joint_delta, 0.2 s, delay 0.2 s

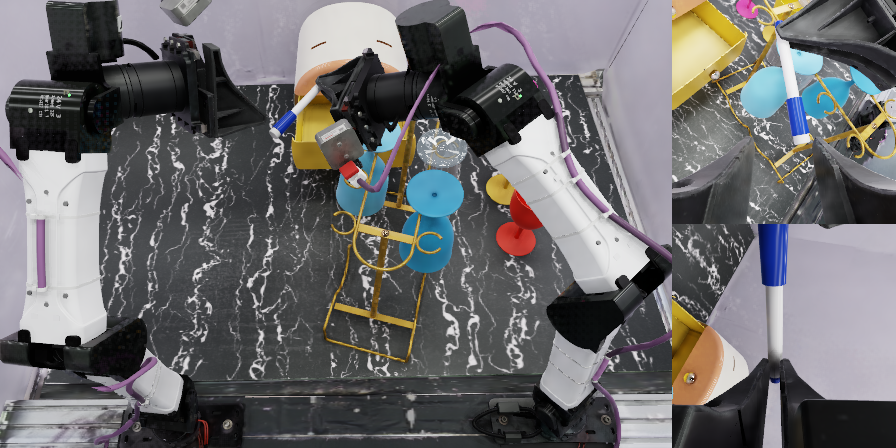R joints 39 103 128 -53 -30 -100, 344 49 423, 28 87 -41, 19 37 91, 9. L joints -7 90 128 -71 49 1, 296 143 442, 46 -81 -36, -71 -58 40, 44. Camera -173 23 951, 51 2 -86, -1 -100 -3

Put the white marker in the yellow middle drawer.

R500499498499499501491 L477484489523426444501
